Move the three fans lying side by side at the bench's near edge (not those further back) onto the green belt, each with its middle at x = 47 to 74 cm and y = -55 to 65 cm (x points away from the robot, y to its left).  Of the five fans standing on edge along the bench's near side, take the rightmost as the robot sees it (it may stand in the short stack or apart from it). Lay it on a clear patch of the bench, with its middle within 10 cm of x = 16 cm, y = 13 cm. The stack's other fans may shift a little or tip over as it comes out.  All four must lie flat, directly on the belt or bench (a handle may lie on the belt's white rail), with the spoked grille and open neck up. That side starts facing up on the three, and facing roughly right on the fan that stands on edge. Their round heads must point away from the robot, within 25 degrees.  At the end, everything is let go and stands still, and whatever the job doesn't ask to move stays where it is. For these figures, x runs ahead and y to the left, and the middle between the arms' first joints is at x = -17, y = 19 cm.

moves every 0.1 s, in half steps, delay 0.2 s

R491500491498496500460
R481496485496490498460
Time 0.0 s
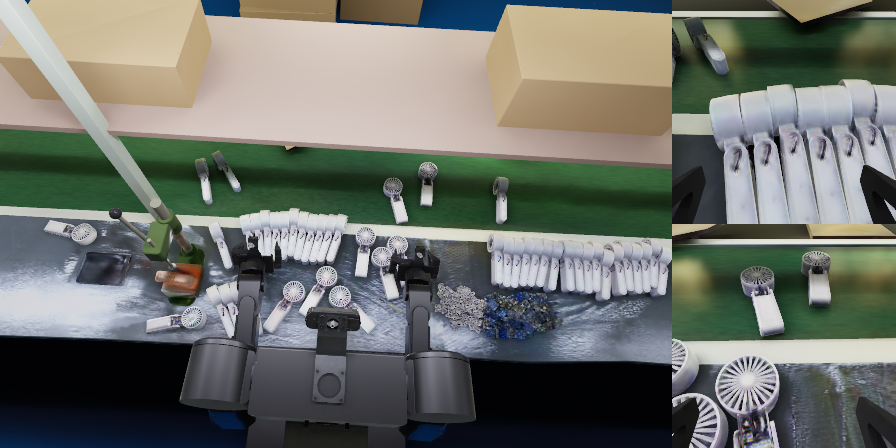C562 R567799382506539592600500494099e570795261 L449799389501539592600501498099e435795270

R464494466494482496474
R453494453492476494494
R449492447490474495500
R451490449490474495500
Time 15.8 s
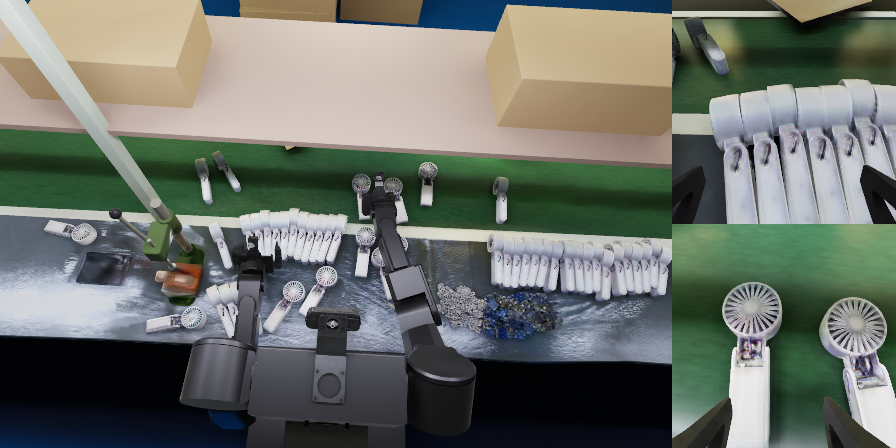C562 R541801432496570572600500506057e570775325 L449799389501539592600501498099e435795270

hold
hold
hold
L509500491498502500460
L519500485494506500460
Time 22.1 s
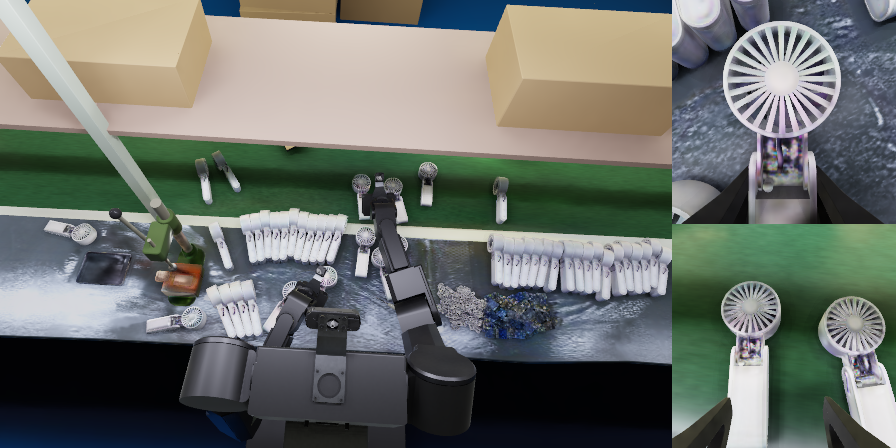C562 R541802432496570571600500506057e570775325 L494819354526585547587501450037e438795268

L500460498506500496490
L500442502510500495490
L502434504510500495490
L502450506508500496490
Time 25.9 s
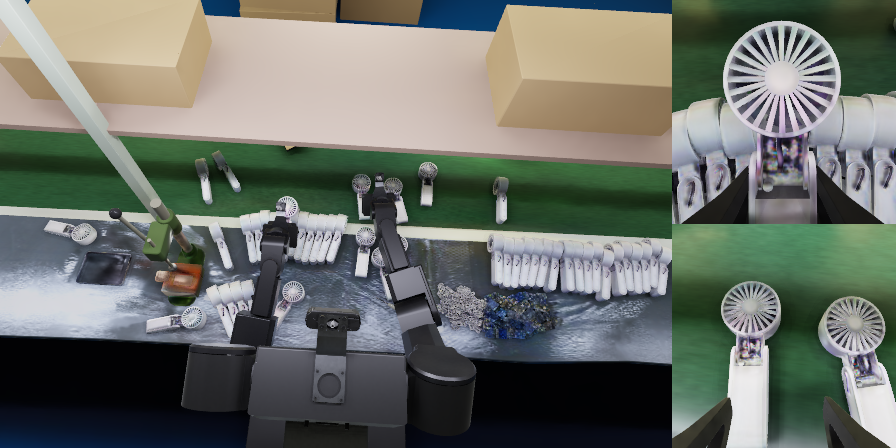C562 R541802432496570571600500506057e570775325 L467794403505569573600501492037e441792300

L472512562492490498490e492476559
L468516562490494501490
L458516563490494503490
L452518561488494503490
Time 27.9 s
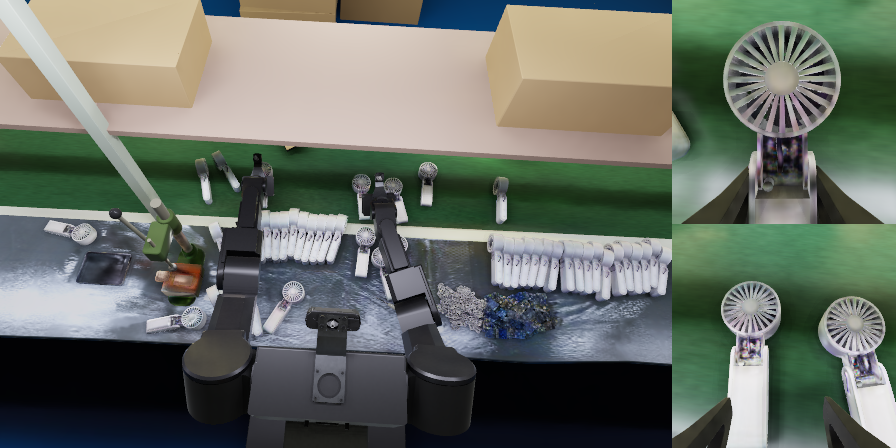C562 R541802432496570571600500506057e570775325 L444812450498583555600501502037e435760346

L494528494
L496524494
L498518496
L498520498
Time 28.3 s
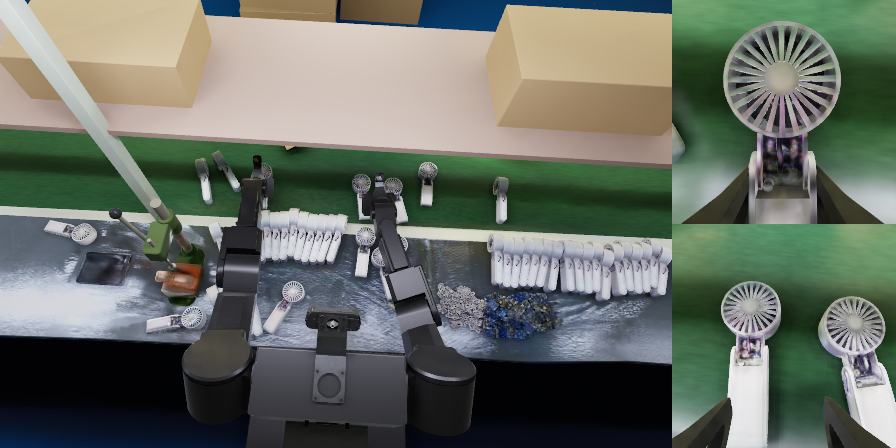C562 R541802432496570571600500506057e570775325 L443815450498583556600501502037e436759347

L500518498
L500518496
L500514494498500500522
L500510496496500500522
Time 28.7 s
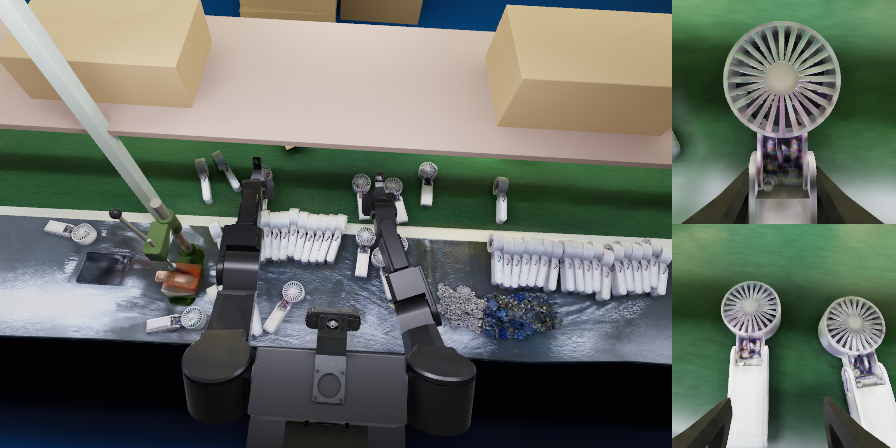C562 R541802432496570571600500506057e570775325 L442817450498583556600501502037e436757348

L500506498498500500520
L500506496
L500512492
L502514492
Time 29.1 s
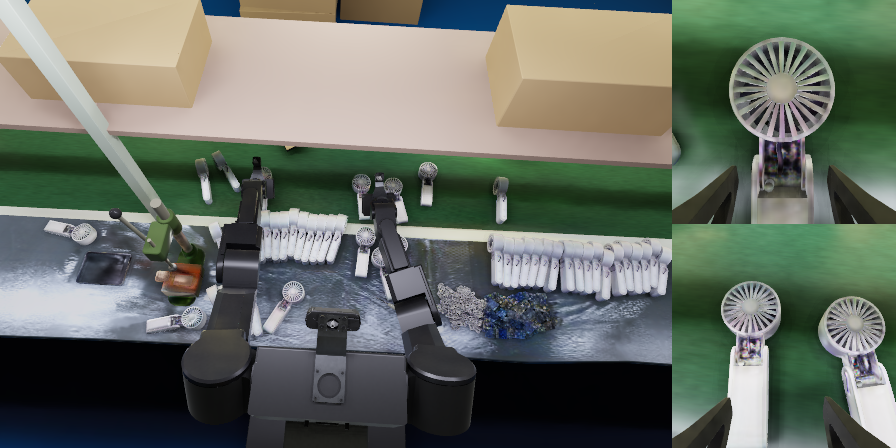C562 R541802432496570571600500506057e570775325 L442817451498582556600501503057e436756349

L500512492
L500510492
L500510494
L500508496
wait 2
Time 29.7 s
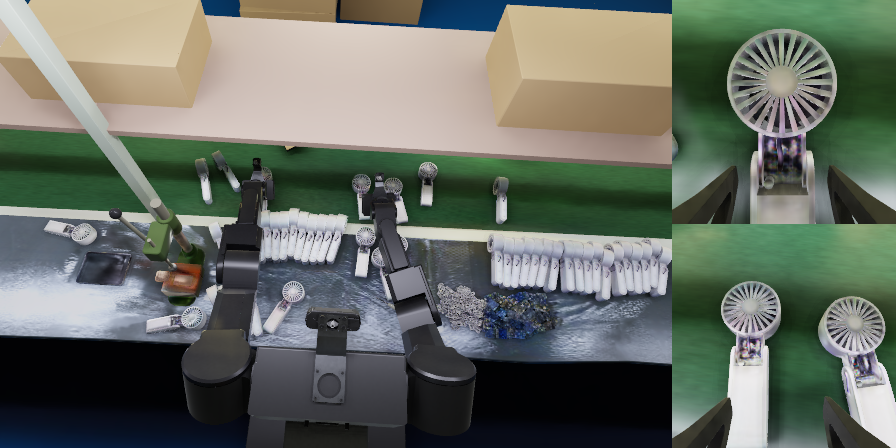C562 R541802432496570571600500506057e570775325 L442818450498583556600501502057e436757349

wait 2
L500486500
L500474500
L500446506
L500426508
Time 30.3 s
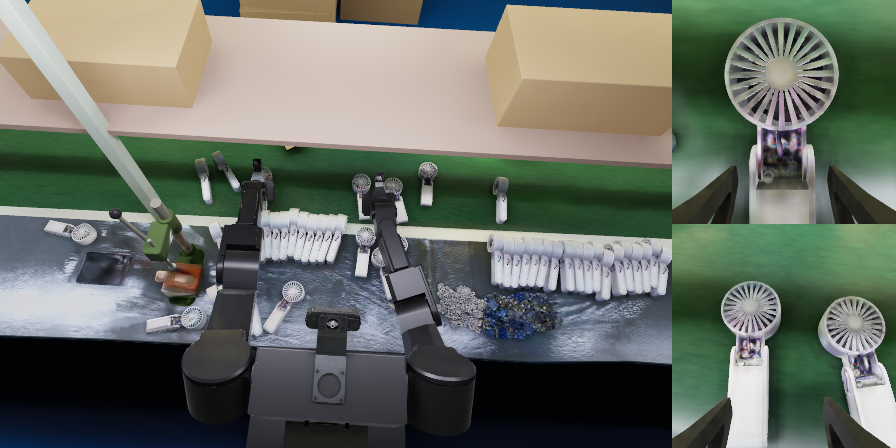C562 R541802432496570571600500506057e570775325 L443818449498584554600501502057e436757348

L496414504508498500500
L494410498510498501500
L491422481512498501478
L488434465512496501478
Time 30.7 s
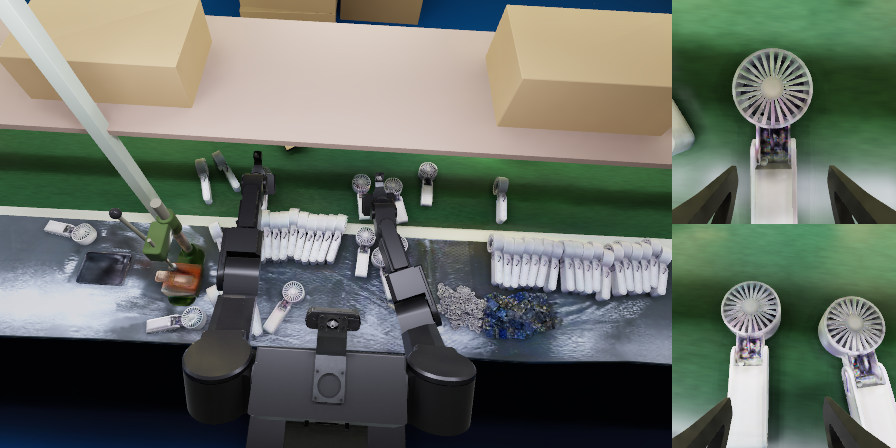C562 R541802432496570571600500506057e570775325 L445806448498585553600501502057e435762345

L487452447514494501489
L488462439516494501500
L490474432516496501500
L488480431516496503500
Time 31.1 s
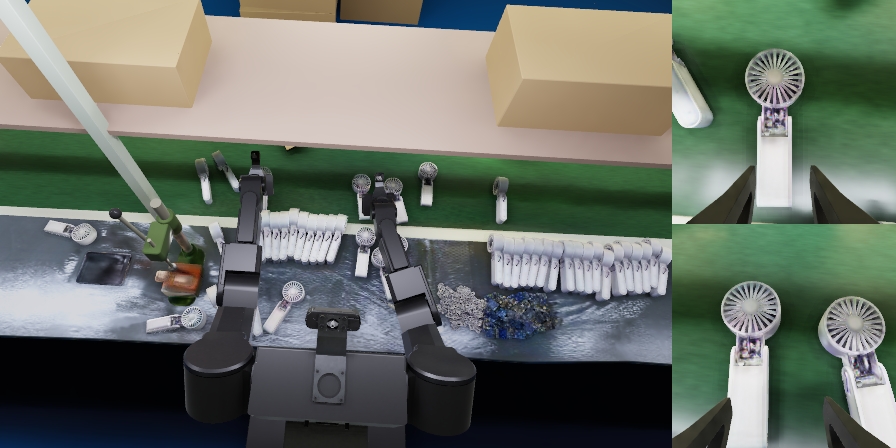C562 R541802432496570571600500506057e570775325 L445797440497582558600501504034e434771336

L488482429516494503500
L490484428516494501500
L492484428516494501500
L496486428514494501500
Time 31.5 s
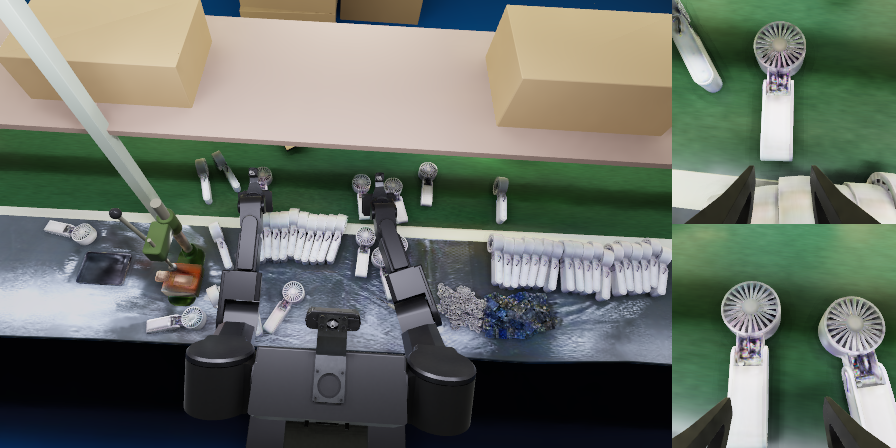C562 R541802432496570571600500506057e570775325 L445796426495577564600501506035e433782321

L498486428514494501500
L500486428514496501500
L505488426512496499500
L505490426512494499500
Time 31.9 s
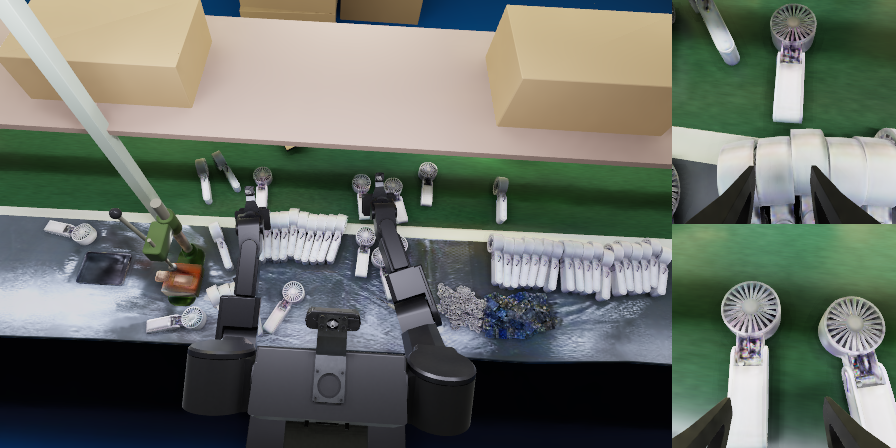C562 R541802432496570571600500506057e570775325 L443796412492571570599502510035e433789306

L506488428510494497500
L505490426508496498500
L501488426506494498500
L501490424502494498500
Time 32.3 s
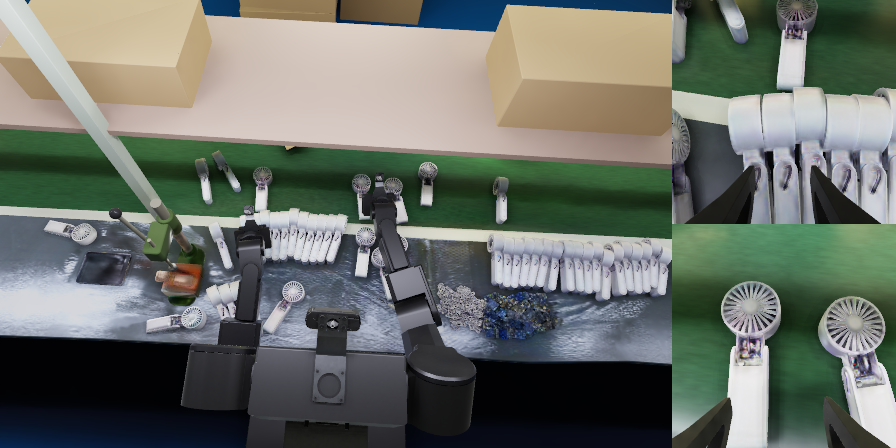C562 R541802432496570571600500506057e570775325 L444795398490567573599501513035e434793292

L503488426500494498500
L501488426
L505490424500496498500
L503494422498494498500
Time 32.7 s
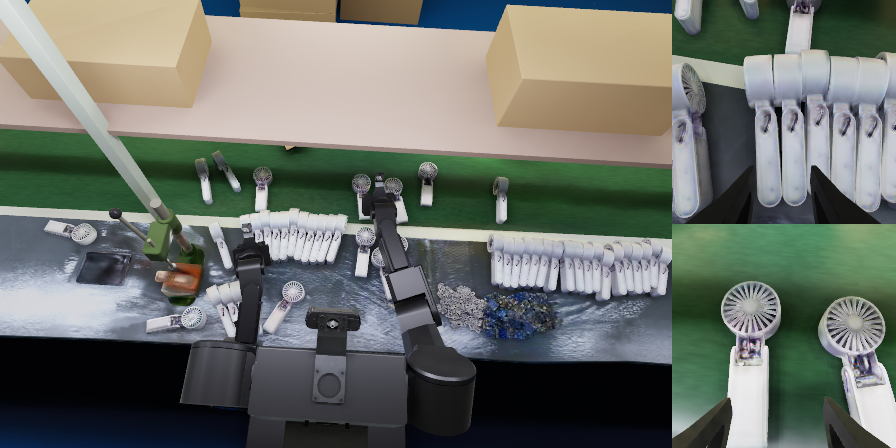C562 R541802432496570571600500506057e570775325 L445795383488567573599501516035e435795279

L505492426500494498500
L505490426498494498500
L505492424498494498500
L507490425500496498500
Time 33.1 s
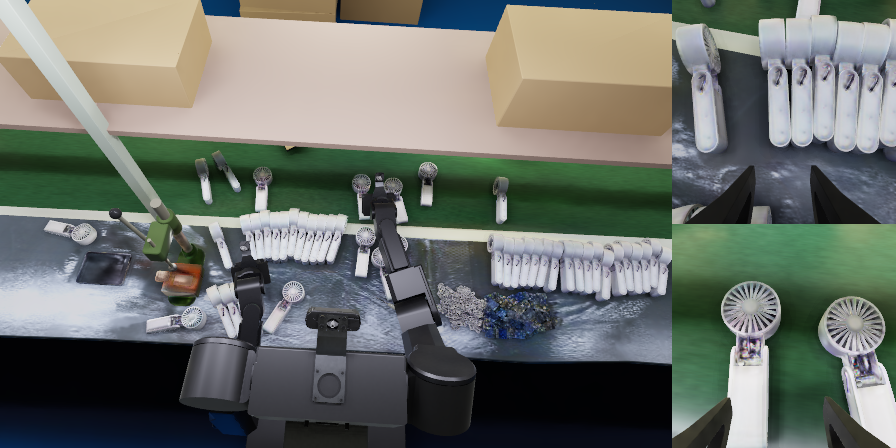C562 R541802432496570571600500506057e570775325 L444795369485569571598501519035e436794265

L507494423498496496500
L504492428498494498500
L503490454
L506500462494498496500
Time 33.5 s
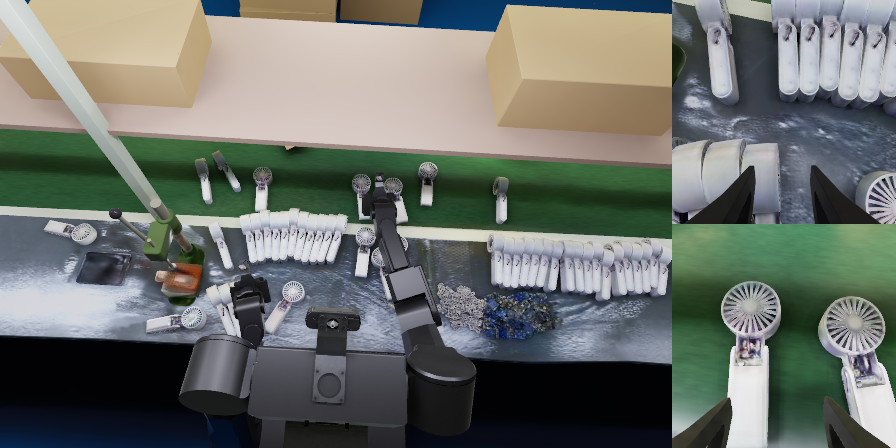C562 R541802432496570571600500506057e570775325 L445795354484571568598501522035e438792252

L504506464490498497500e493492478
L502510460490496497500e492490474
L502506472494498498500
L495508484492498498500
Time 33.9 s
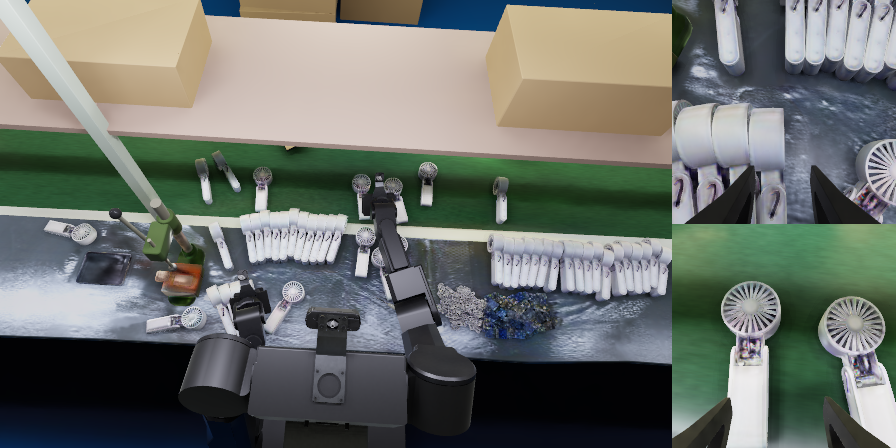C562 R541802432496570571600500506057e570775325 L446797346484575564597500524035e439790245

L496512492490500499500
L494512498490500499500
L494512500490500499500
L490510505492498500500
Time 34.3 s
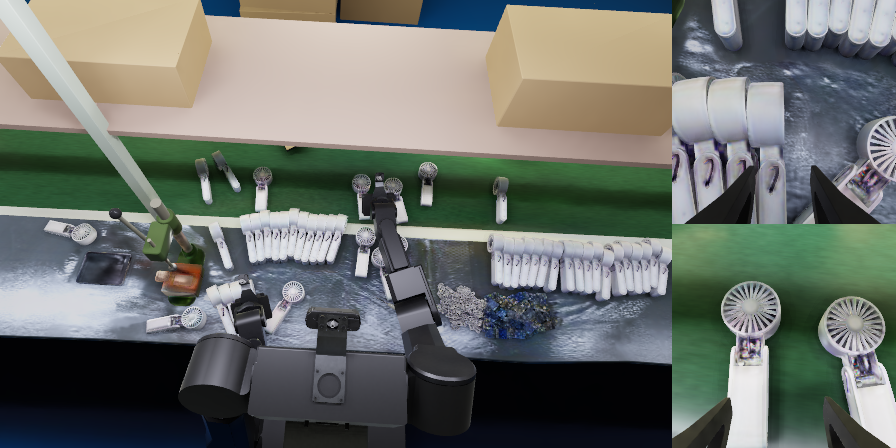C562 R541802432496570571600500506057e570775325 L447800342486580558597499524035e439790243

L490512503492498500500
L490514501492498500500
L490508503
L490500505
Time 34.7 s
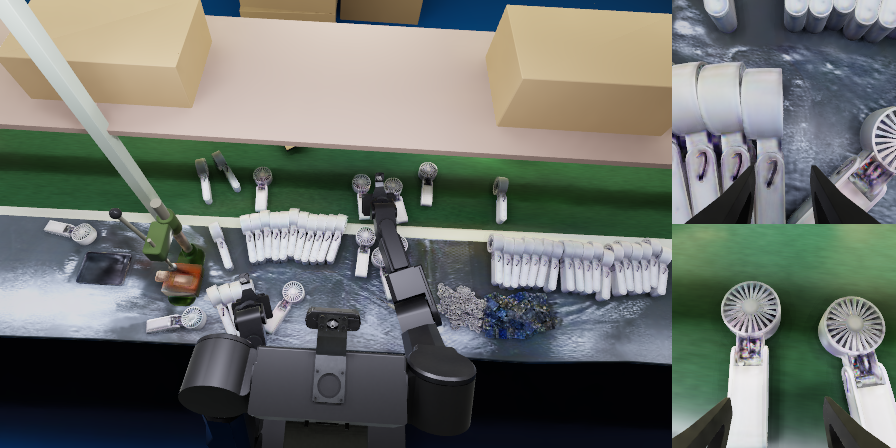C562 R541802432496570571600500506057e570775325 L447802342487584552597499525035e439790245

L490496505
L492496504
L492496504
L492496504
L492498502
L494498500
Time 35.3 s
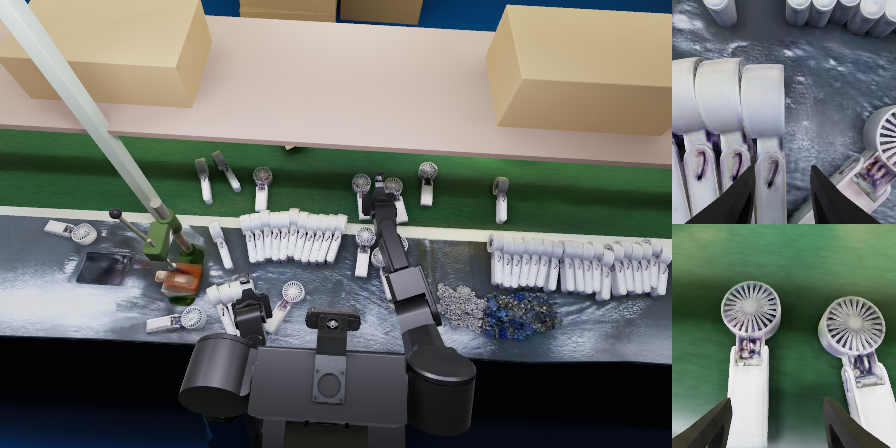C562 R541802432496570571600500506057e570775325 L447803342487585551597499525035e439791246

hold
hold
hold
L500506502
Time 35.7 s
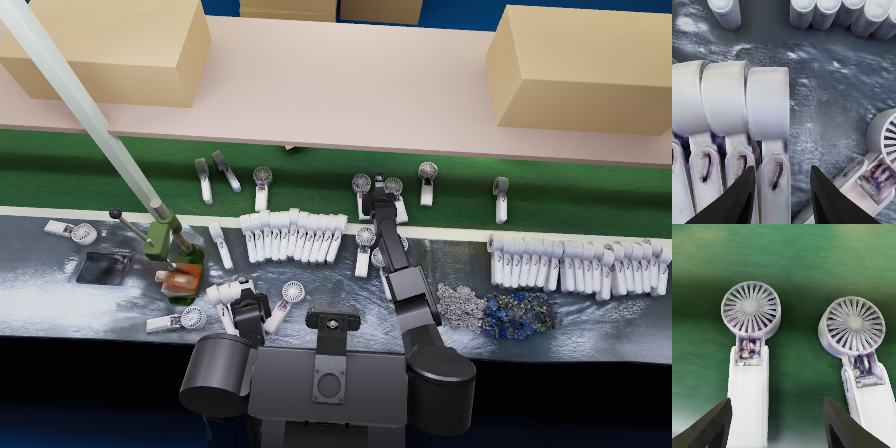C562 R541802432496570571600500506057e570775325 L446803342487585551597500525035e438791246

L498514504
L496522504
L496526502
L498526500
L498526496
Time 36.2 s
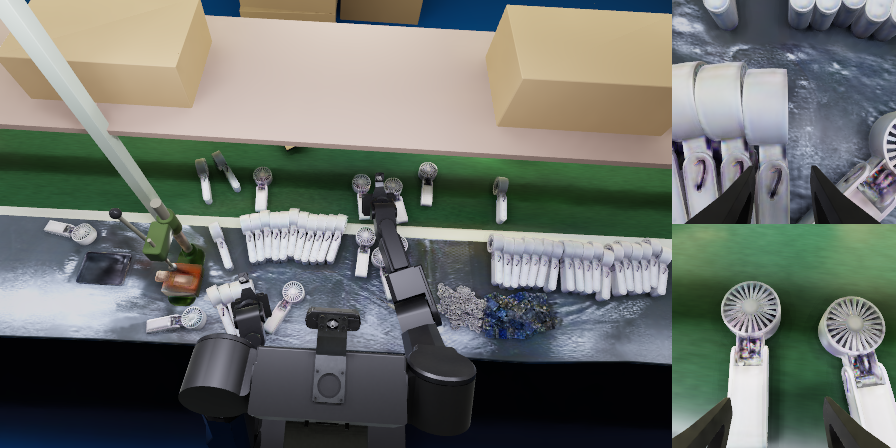C562 R541802432496570571600500506057e571775325 L446805343487584552597500525035e438791246

L500528494
L500528492
L499530490
L499530488
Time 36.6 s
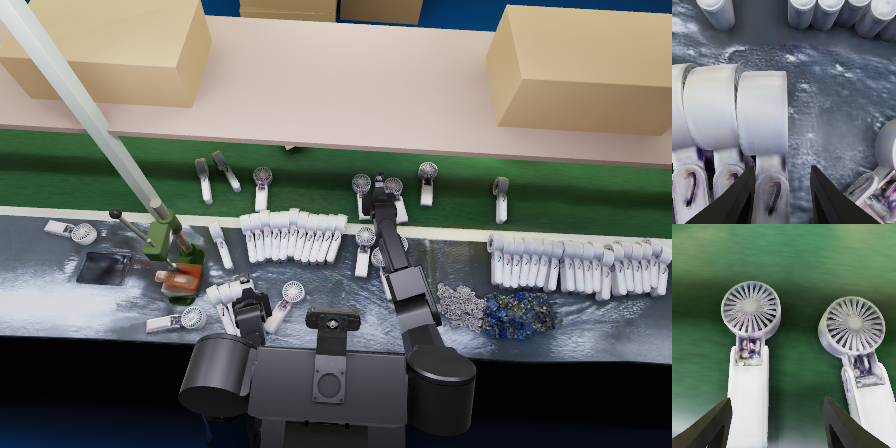C562 R541802432496570571600500506057e571775325 L446808344487584553597500525035e438791246

L499522488
L499522488
L501524490e490496495
L501526490e488496495
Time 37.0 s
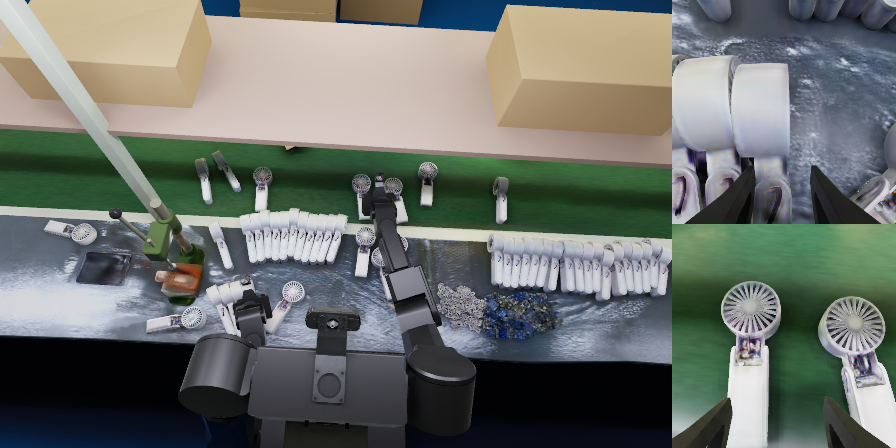C562 R541802432496570571600500506057e571775325 L446811344487584553597500525035e438790245

L501532486494502500500
L503538484492500500500
L503528486494500500500
L503522486
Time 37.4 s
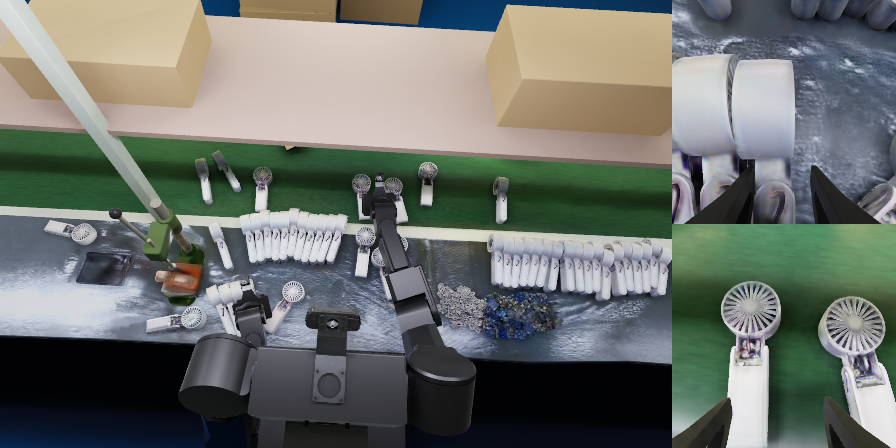C562 R541802432496570571600500506057e571775325 L445813345487583554597499525035e437790245

L503518486
L503516486
L503516486
L503516486
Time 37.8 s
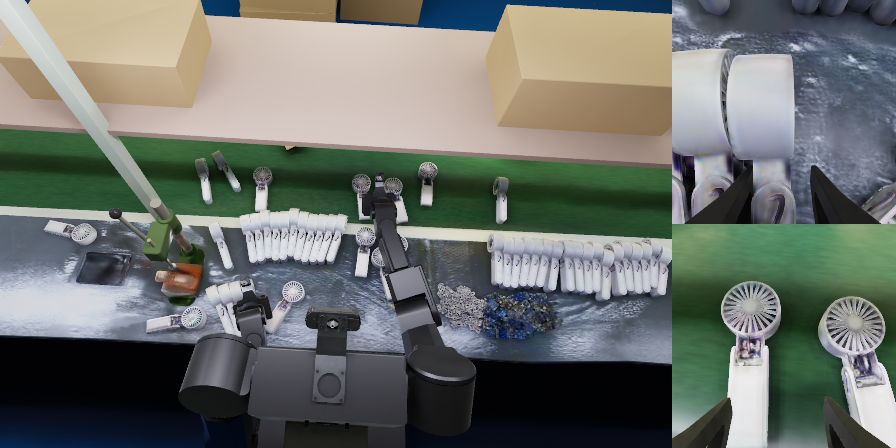C562 R541802432496570571600500506057e571775325 L445815345487584553597499525035e437790245

L503512490
L504510492
L504508492
L504508492
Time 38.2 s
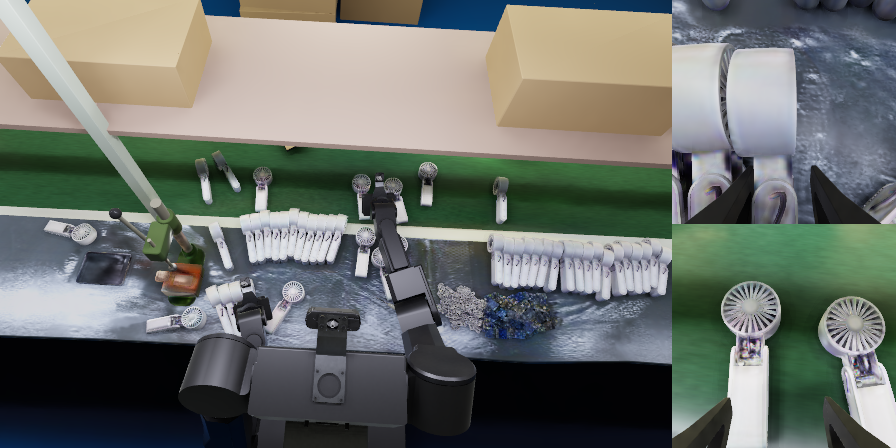C562 R541802432496570571600500506057e571775325 L445815344486584553597500525035e437790244

L502508492
L502508492
L502508494
L502508492
L502508494
L504508494
L504508494
L502508494496500500465
L502508494496500500465
L502500500500500500477
L502500500500500500477
L502500500500500500477
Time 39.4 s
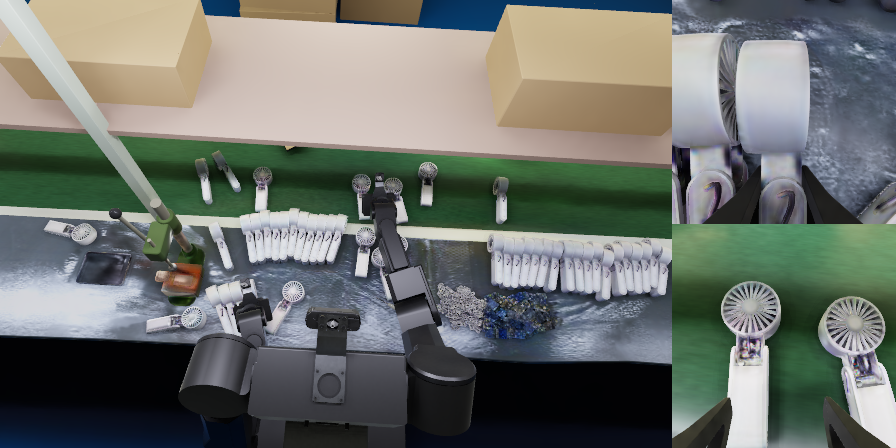C562 R541802432496570571600500506057e571775325 L445816343486585551597500526023e437789244

L502492500
L502484500502500500490
L502468502504500502490
L502454504508500502490
L502432508512502501490
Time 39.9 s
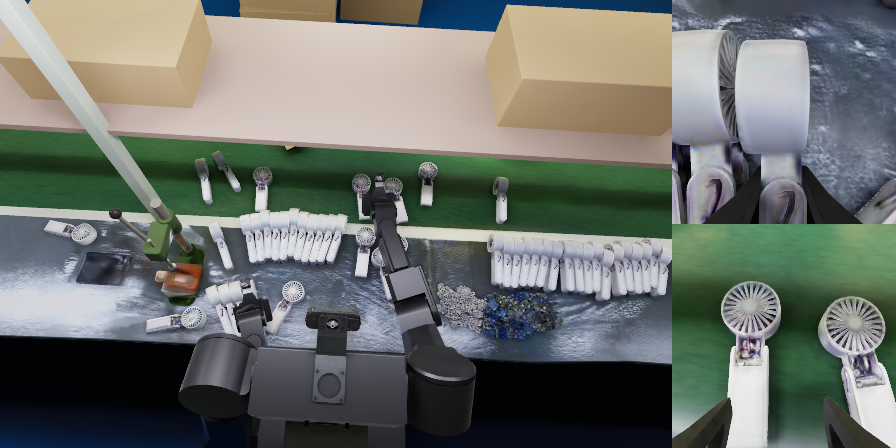C562 R541802432496570571600500506057e571775325 L445816343486585550597501526023e437789244

L501412514516502501490
L501428518516500501490
L499454518514500501490
L501472516510500499490
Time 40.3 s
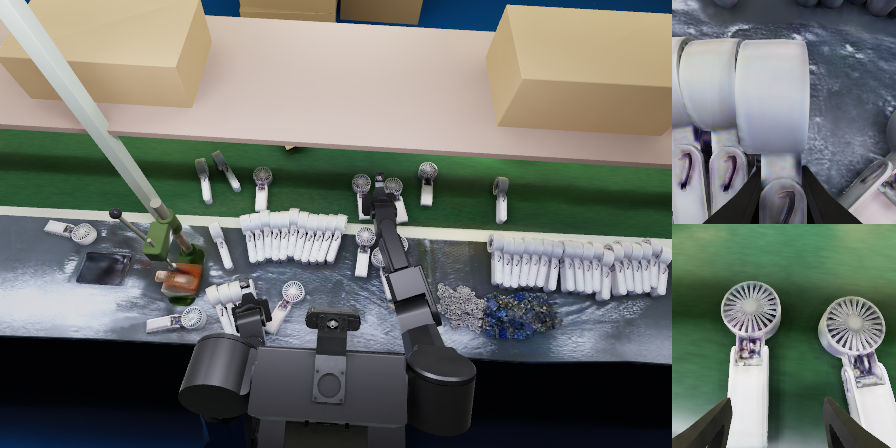C562 R541802432496570571600500506057e571775325 L446809341486585551597501526023e436789243

L501474516510500499490
L501474516510500499490
L501474514508500500490
L503478514508500500490
L501486510
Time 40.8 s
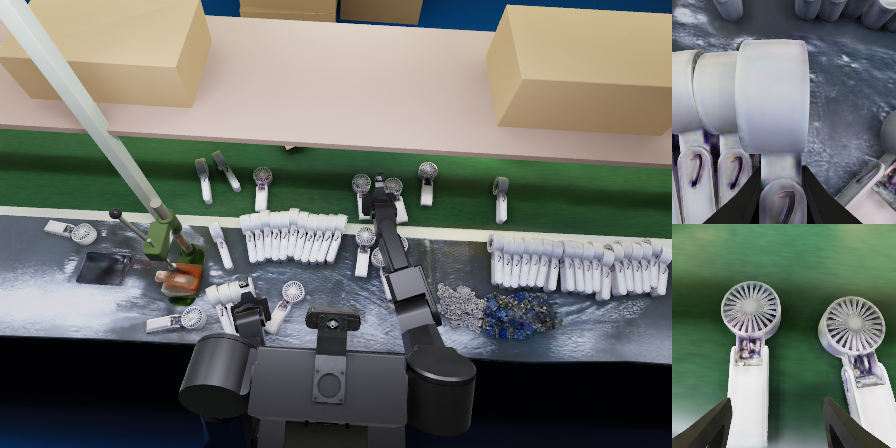C562 R541802432496570571600500506057e571775325 L445807342485584553597501526023e437789243

L500494502
hold
hold
hold
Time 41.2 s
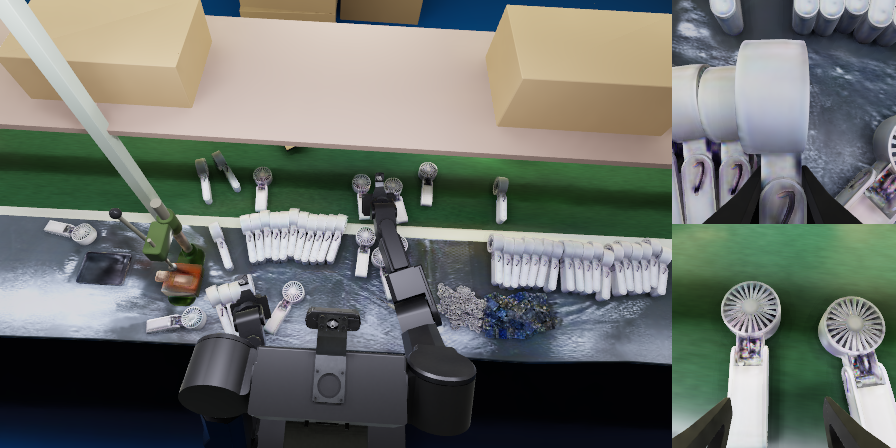C562 R541802432496570571600500506057e571775325 L445805343485582555597500526023e437790244

hold
L516498501500502498490
L530494500500502496490
L550490501500504492490
L568486502501504488490
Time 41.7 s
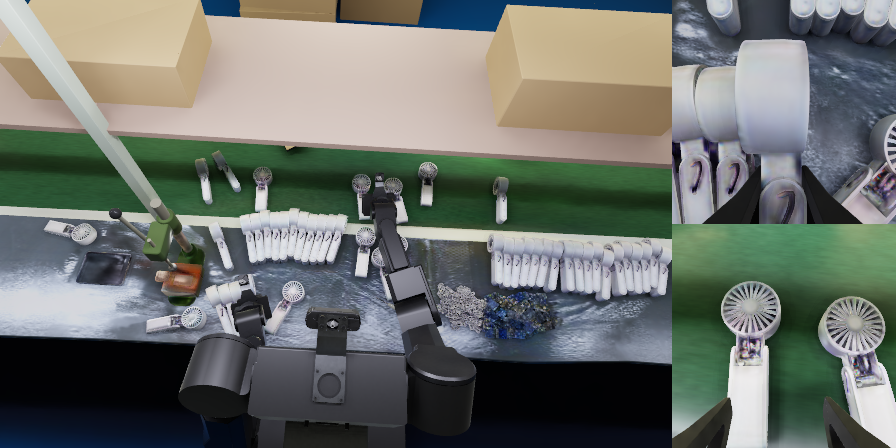C562 R541802432496570571600500506057e571775325 L447804343486582555597500525023e437790244

L572484502503506488490
L574486499501506486490e531508512
L570490500501506486490e519506515
L570490504503510484490
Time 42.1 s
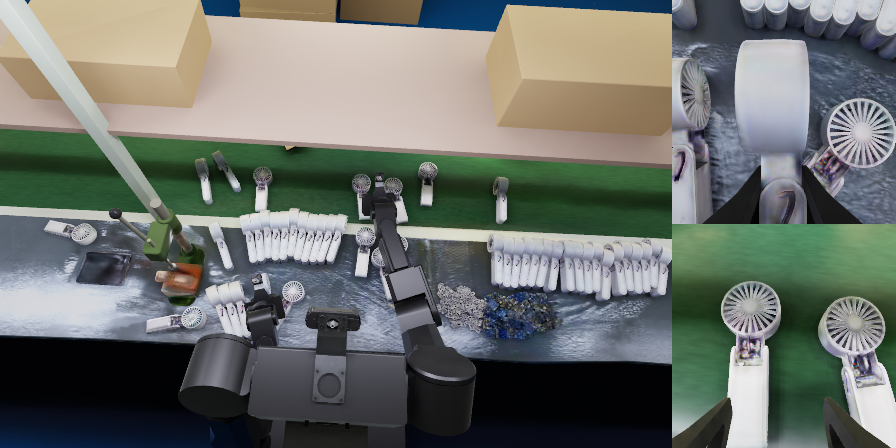C562 R541802432496570571600500506057e571775325 L459802343494583556597493522023e444791246

L572496502501510480490
L574498499501510476490
L574502499500512474490e497504512
L570510500500514474490e481504515
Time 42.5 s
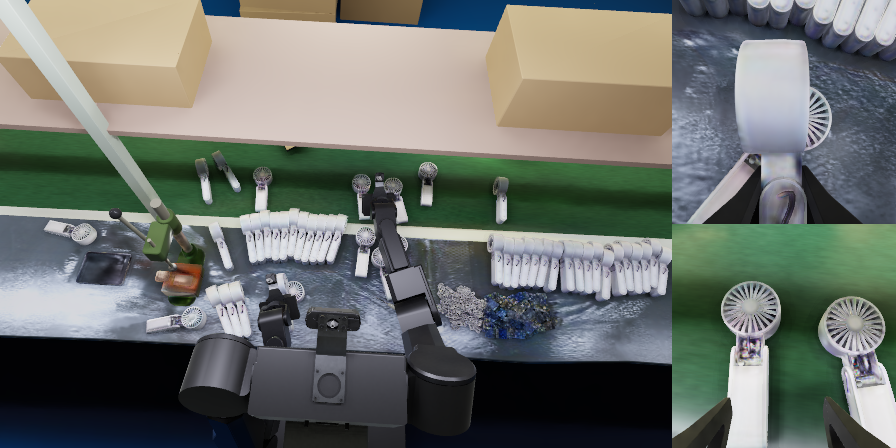C562 R541802432496570571600500506057e571775325 L470801342505583556597484516023e447792247

L566516502503518476490
L558522498500516474490
L562524494498518474490e474500508
L558528492499516476490e471500510
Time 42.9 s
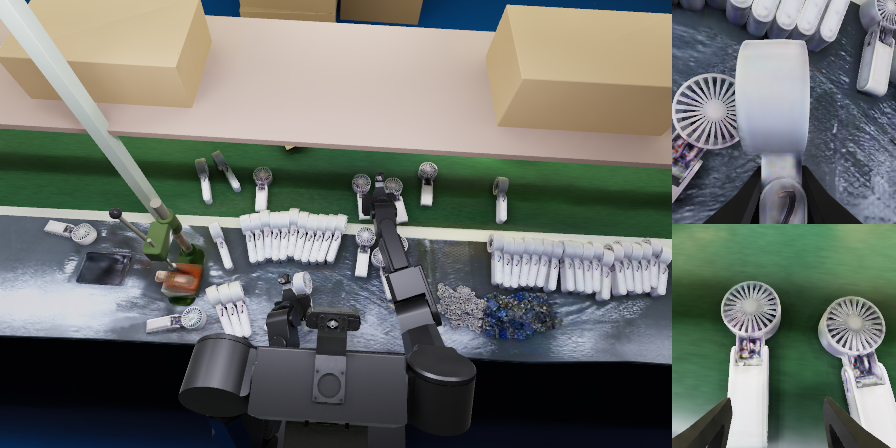C562 R541802432496570571600500506057e571775325 L486800343528577557592462507023e447793249

L556528495499518476490
L558526496498518474490
L556528501500516474490
L552536499499514476490
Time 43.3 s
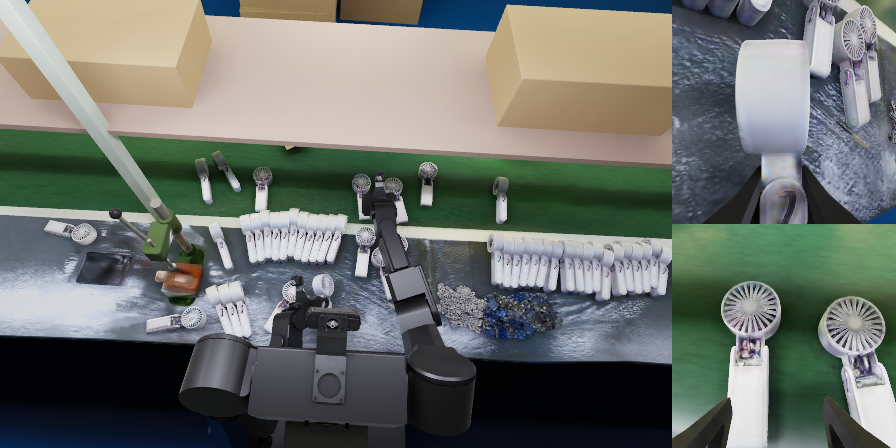C562 R541802432496570571600500506057e571775325 L500802342552567553581441495023e444793250

L524534501495508490490e481502517
L516538501496506492490e477502519
L526530500501510486490
L528538496499510488490
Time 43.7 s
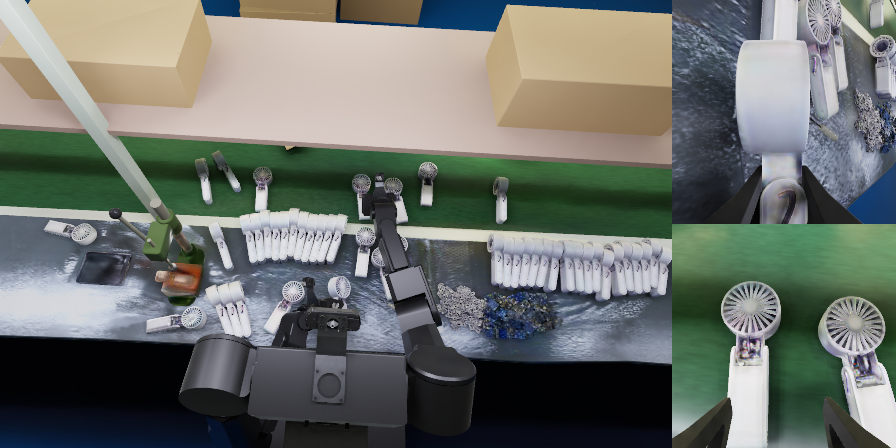C562 R541802432496570571600500506057e571775325 L512806342569555547567427487023e443793252

L516536495496506494490
L508532498496504498490
L510524499500504494490
L508524500500504496490e483502515
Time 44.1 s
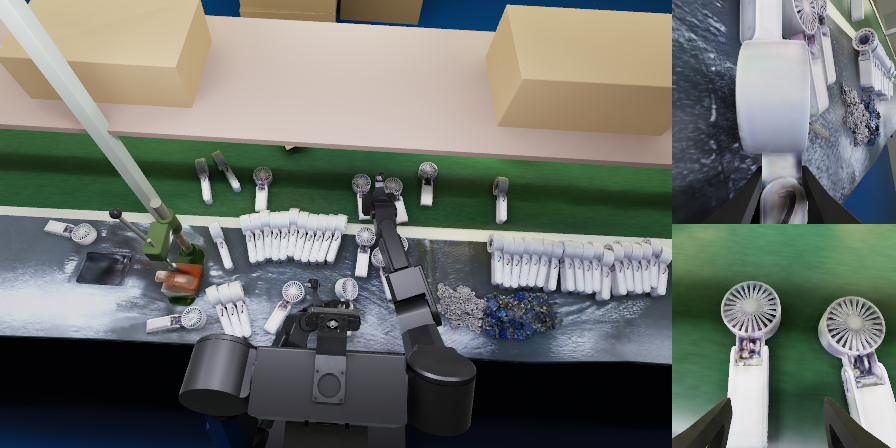C562 R541802432496570571600500506057e571775325 L516809342575549544560422484023e441793254

L502526498496504500490e483500515
L502524496498506500490
L506520500498504496490
L506522498498502496490
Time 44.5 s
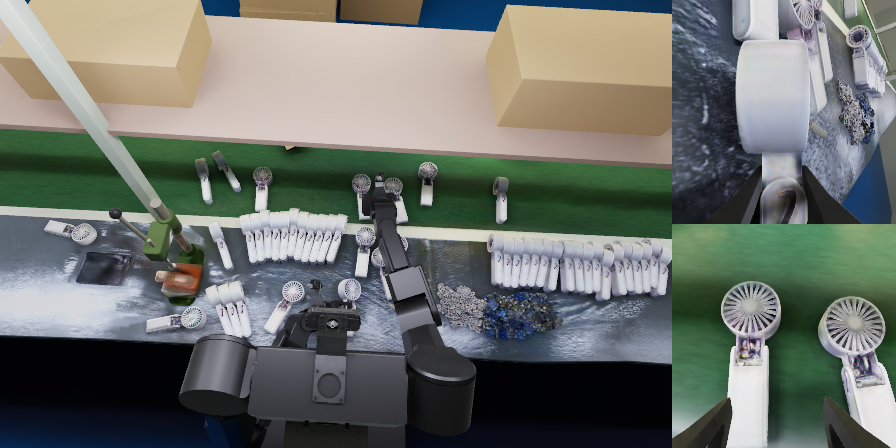C562 R541802432496570571600500506057e571775325 L519811342579545542556420481023e439793256

L502520498
L502518498498502500490
L500514498
L498510500
